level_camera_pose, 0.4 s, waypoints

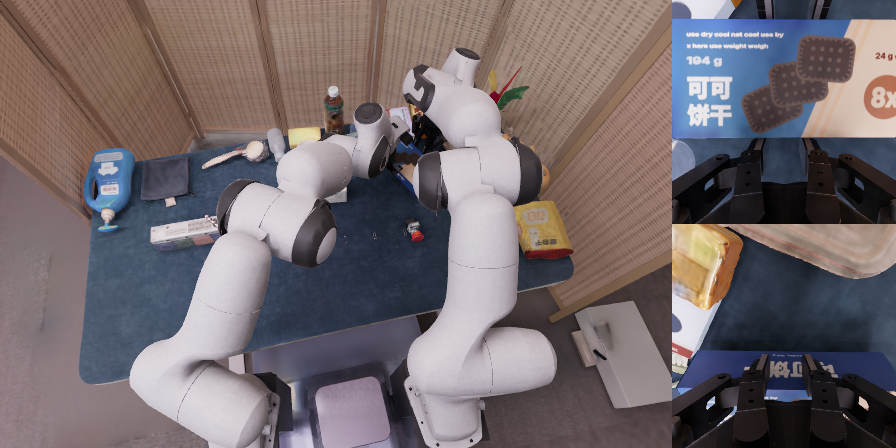R 252 1029 805, -22 97 -14, 60 2 -80, 30. L 149 1043 737, 26 95 19, 60 -1 -80, 30. Camera 1101, -2 89 46, 100 2 0
R563757451478597486560502420030 L537761434526595519560499420030

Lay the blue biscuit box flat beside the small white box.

R565743438479596481567500426030 L542743420524595521567500426030
